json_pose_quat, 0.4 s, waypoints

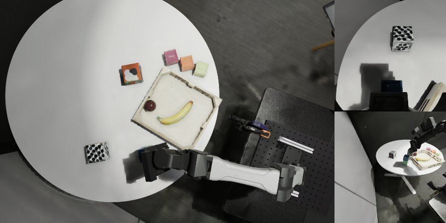R 558 140 176, 63 39 -67, 53 -85 1, 48. Camera 551 -2 1073, 3 -4 -100, -93 -36 -1
{"arm": {"position": [0.558, 0.140, 0.176], "rotation": [0.109, -0.878, -0.253, -0.391], "gripper": 0.048}}

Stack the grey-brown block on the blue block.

{"arm": {"position": [0.564, 0.142, 0.176], "rotation": [0.110, -0.879, -0.253, -0.389], "gripper": 0.006}}
